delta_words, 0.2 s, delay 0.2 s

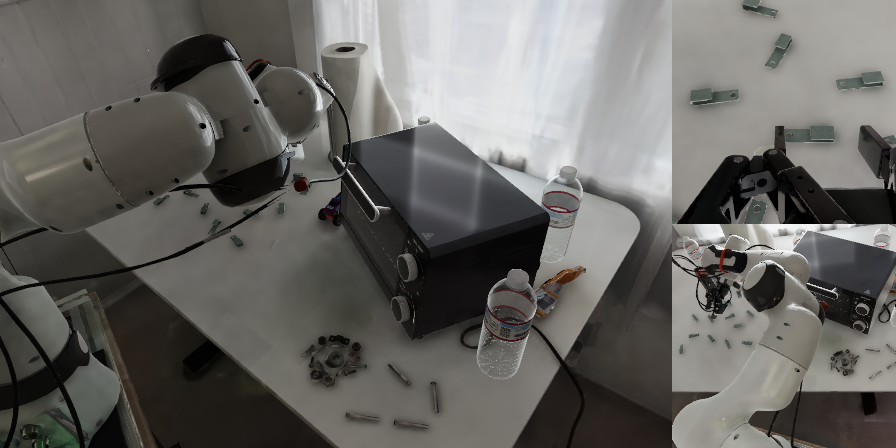R -311 615 995, -74 67 6, 9 1 100, 60. Camera 647, -5 62 78, 100 9 0

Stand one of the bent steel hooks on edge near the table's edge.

R left 5 down 15 away 4 tipaway 1 cw 1 tipright 1 open 1
